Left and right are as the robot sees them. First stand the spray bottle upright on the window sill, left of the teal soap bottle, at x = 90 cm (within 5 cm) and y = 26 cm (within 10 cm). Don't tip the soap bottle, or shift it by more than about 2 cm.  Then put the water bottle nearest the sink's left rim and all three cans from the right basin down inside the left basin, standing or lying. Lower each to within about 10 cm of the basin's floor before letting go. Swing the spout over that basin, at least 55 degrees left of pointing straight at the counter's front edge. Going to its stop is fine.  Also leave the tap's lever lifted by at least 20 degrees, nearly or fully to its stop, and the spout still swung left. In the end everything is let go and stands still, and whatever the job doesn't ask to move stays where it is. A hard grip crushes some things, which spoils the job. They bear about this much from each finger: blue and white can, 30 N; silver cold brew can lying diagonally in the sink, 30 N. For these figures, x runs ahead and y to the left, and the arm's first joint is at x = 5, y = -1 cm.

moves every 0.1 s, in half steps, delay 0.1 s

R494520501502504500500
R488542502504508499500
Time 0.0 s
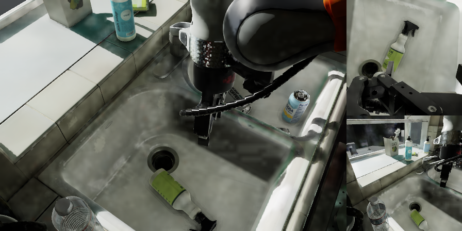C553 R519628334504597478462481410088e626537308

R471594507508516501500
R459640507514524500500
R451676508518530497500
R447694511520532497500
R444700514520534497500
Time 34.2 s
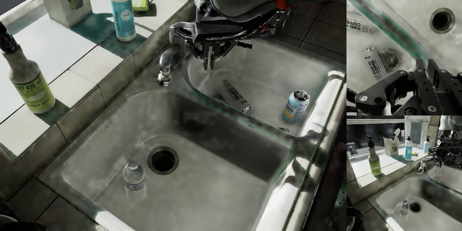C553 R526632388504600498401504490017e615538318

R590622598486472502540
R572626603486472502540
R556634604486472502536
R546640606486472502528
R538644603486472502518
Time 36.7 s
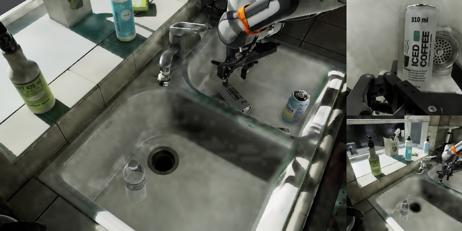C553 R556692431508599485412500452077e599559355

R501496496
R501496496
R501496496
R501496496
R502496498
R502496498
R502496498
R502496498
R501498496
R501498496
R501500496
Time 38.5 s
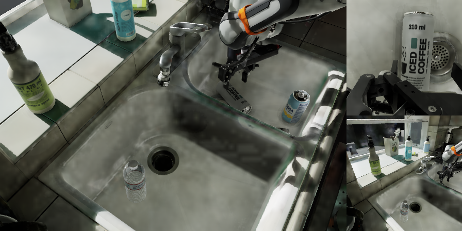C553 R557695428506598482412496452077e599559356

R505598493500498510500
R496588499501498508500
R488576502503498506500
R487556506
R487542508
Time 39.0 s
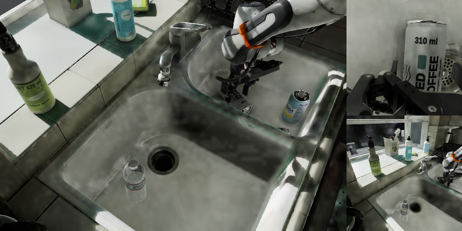C553 R560708424503598479413493452077e599563360

R488528512
R488520512
R488516514
R488514514
R488516514503500506479
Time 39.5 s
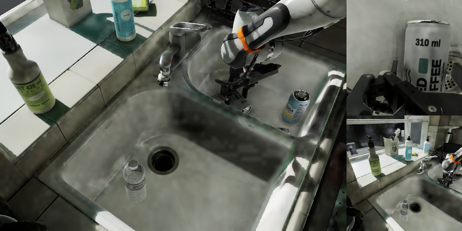C553 R560710424503598479413493451077e598564361

R488516514503500506479
R492516512503500504482
R495514509500500502492
R495510507
R495510507
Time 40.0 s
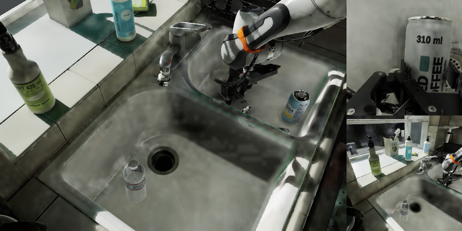C553 R559711425501598480413491451056e598565361

R495494509
R497476509
R498438513
R500400514
R504392510
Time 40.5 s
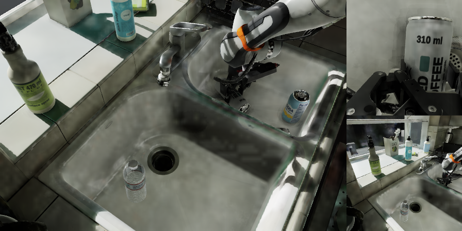C553 R557709427500598482413491451056e599565361

R509394503
R513422494
R514450487
R516468485495500495500
R515476483495500495500
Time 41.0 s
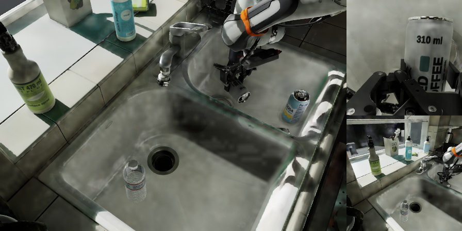C553 R556698430499598482413490451056e601560358

R516478485497500494500
R516478485
R514478487
R512480490
R509486492
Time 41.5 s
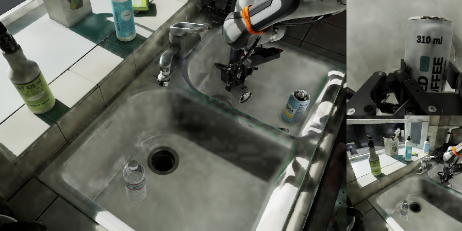C553 R557696429500598480413490452056e601560357

R507494493
R505502495
R502504498
R500506500
R499504504
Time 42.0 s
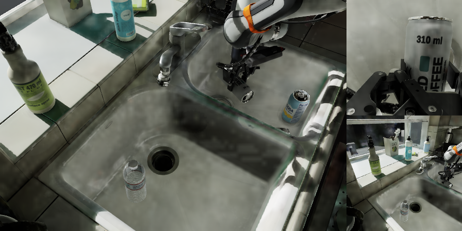C553 R558695427501598480413491451056e602558356

R499502504
R499502506
R497502507
R497502505
R497502505
R497502505
R497502505
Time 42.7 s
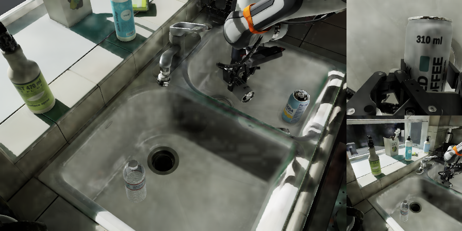C553 R558695428502598480413492451056e601558356

R498502502
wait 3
R497484492
R495464485
R492412463500496500500
R490364441
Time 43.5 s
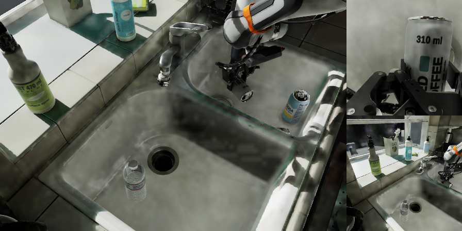C553 R557693428501598482413492451056e602557354

R491324414500494498500
R493302400499492496500
R485312375499492496500
R475330356499492496500
R457376333499492496500
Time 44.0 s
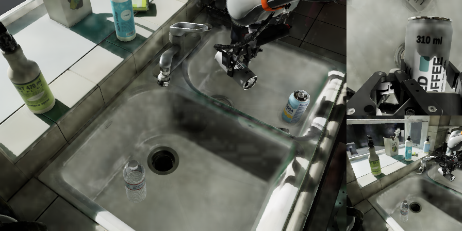C553 R552664416502599483415493448056e608545338

R445414319499492494500
R433456311499492494500
R429482311499492494500
R426514316499492496500
R423534324499494496500
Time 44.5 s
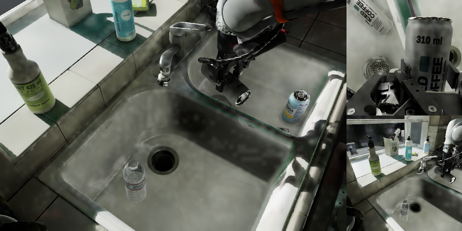C553 R537650384506599484418496443056e614539320

R422570343500494498500
R421598357498494500500
R427632381
R430656398496496501500
R430670411496496499500
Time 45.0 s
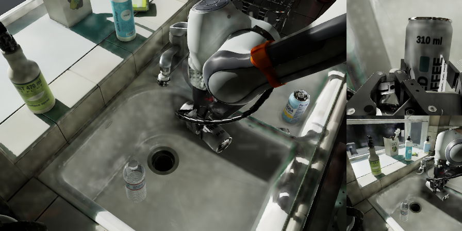C553 R522665356508599487421499438056e609540318

R431676416495494497500
R427678419497494496500
R425678417497494496500
R419678420497494496500
R416678423497496496500
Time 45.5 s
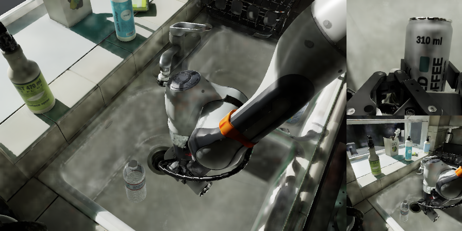C553 R512696339510599488424499435056e589550328

R433650451
R451624476
R467588499
R478562512
R482540515
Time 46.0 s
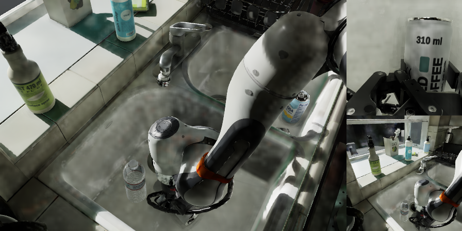C553 R504721329511598486425499433056e571565332

R486526511
R489516508
R491508506
R491506506502500500521
R493506505502500500521
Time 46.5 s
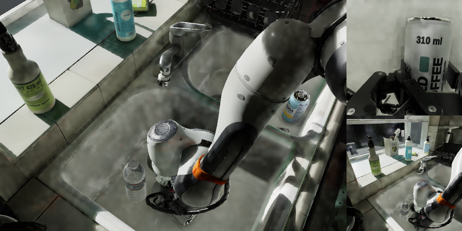C553 R503724330511598486425499434058e569569333

R493506505502500500517
R495506505500500498508
R496504503
R498504502
hold
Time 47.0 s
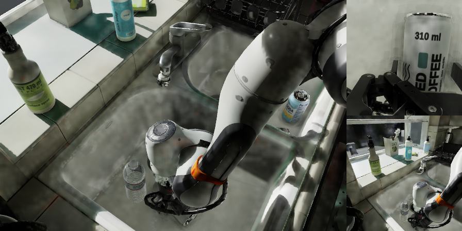C553 R502725330511599487425500434076e568569333

hold
R504496499
R504496499
R504496499
R504496499
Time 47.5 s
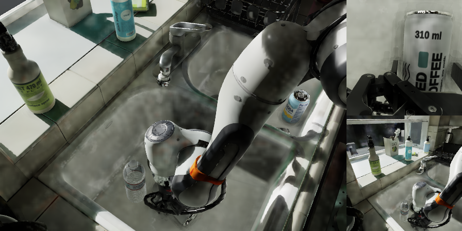C553 R502725331512598487425500434076e568570333

R502496500
R502496500
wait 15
R500484500
R498466502
R508422511500498500500
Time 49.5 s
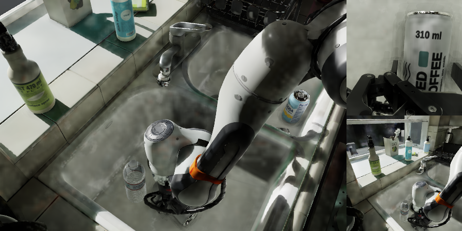C553 R502724331512598487425500433076e569569333

R518384519
R558356529500492498500
R597344534498488498500
R628344537497486496500
R643348538497486496500
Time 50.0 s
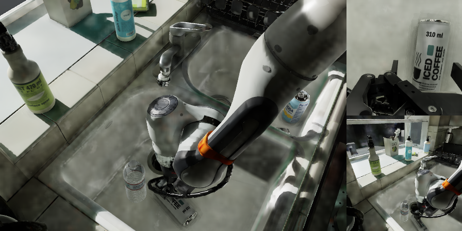C553 R508704336515598487429501429076e581556330

R646350538498484498500
R642350535496484499500
R640352537496484501500
R639356539498484500500
R643372555498482500512
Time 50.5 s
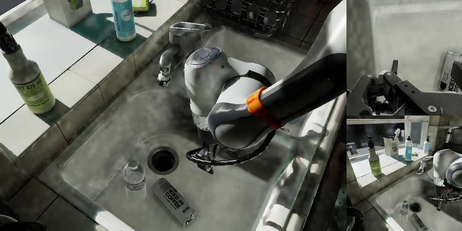C553 R534678345521597486438502422076e607541318

R645388566496482503512
R648418584496482503508
R649442600498482502500
R649468614500482500500
R647484621500480498500
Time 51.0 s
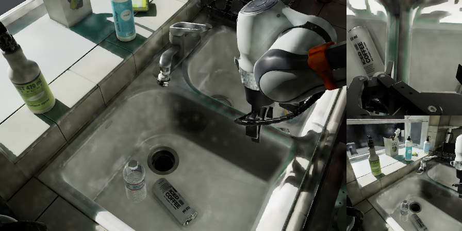C553 R563660359525596486447501415088e628537304

R638500631500480498500
R631512638499480496500
R614530645499480496500
R597546654499480496500
R572564660499480496500
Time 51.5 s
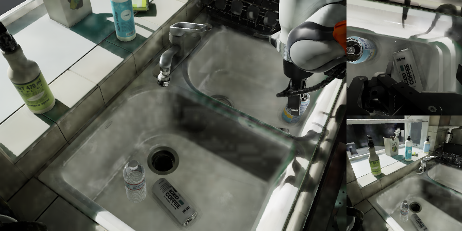C553 R592660381529595486457500410088e632537305

R552576664499482496500
R534576650499484496500
R522574638501486496500
R509558612501488496500
R503544591503490495500
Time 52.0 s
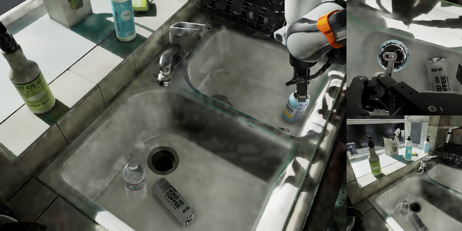C553 R603671401531594486465498406088e623538321

R498526569506494497500
R495514556506496499500
R494506548508496501500
R495504543508496501500
R495504539508498501500
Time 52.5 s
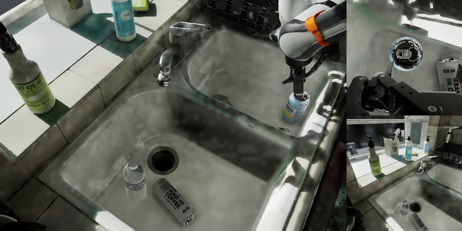C553 R604675406532594486468497405088e619540328

R497506539506498501500
R497506531
R498506523
R498506513
R497504505
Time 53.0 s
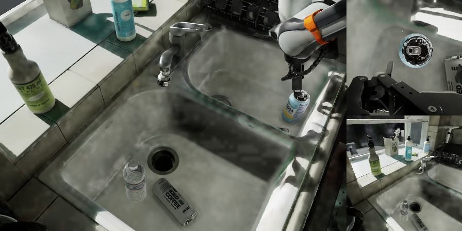C553 R603675411532594489468500405088e619540330

hold
R497498496
R497496496
R497496496
R497496496
R499496496
R501496496
R501496496
R501496496
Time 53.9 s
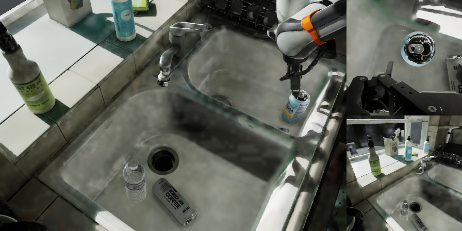C553 R603676411532594489469500405088e618541331

R501496496
R501496496
R501498496
R501500494
R501500494
R501500494
R501500494
R505512495
R509524494
R517554495
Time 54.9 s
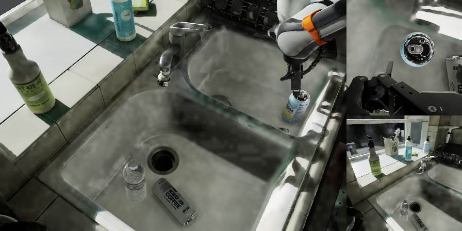C553 R603676411532594489469499405088e618541331

R522582500
R527598503
R527602505
R526590508
R522576508
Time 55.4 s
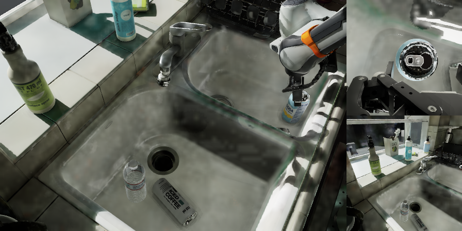C553 R607688408532594488469498405088e616543335

R516556511
R512542512
R507528515
R505518515
R504514513504502499476
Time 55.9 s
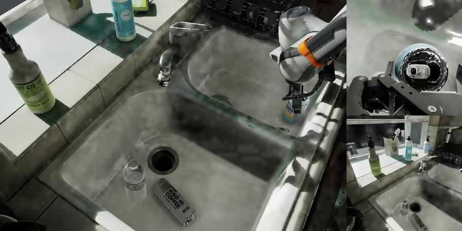C553 R609695407532594488469498405088e613545340

R504514513504502499476
R504514513504502499480
R504514511504502499490
R501512508
R501514508
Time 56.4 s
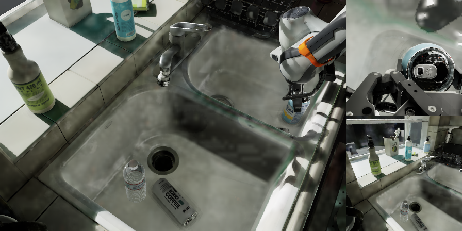C553 R610695408532594489470499405065e613545341

R495496507
R491480508
R481442509
R472406513
R473396509
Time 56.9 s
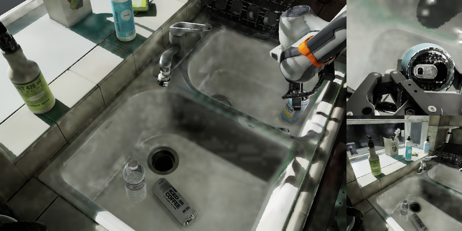C553 R609693410532594490469500405065e614545340

R474400502
R481428493
R487456486
R489474484
R491482483
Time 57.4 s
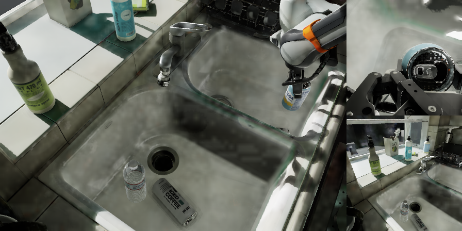C553 R607682413532594492469502405065e617542334

R491482483
R491482483
R490484488
R488486492
R491490495
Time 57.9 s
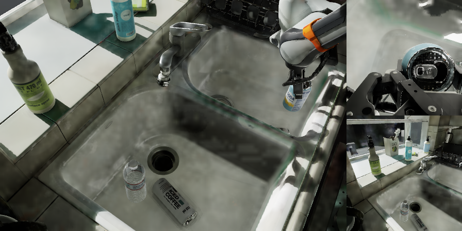C553 R606681411533594490469501405065e617542333

R496496499
hold
hold
hold
hold
